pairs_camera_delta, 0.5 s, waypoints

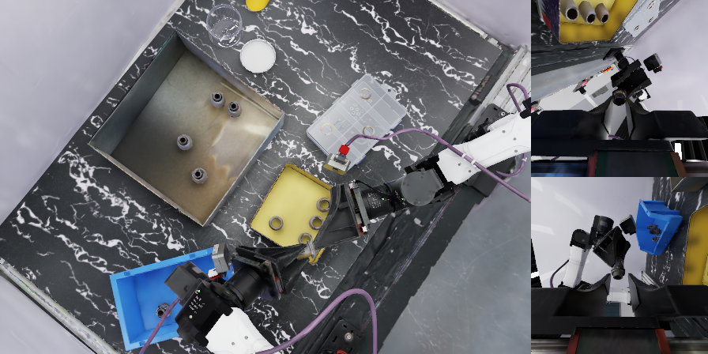R 98 114 808, -96 28 -4, -1 12 99, 38. L 59 139 799, 63 -48 61, -25 -87 -43, 26. Camera 1027, 0 -14 -99

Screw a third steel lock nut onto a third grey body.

R: position x=+0 y=+0 z=-1 rotation rx=-0.1 ry=-0.2 rz=+0.0 grip=-38 | L: position x=-1 y=+1 z=+1 rotation rx=-0.5 ry=-0.6 rz=-0.4 grip=-26
